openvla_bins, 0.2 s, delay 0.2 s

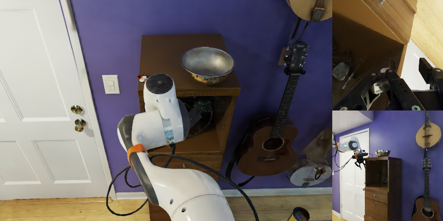R -21 78 990, -1 43 90, -67 66 -32, 40. Camera 1199, 0 -74 -68

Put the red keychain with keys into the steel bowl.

114 100 107 131 118 108 117
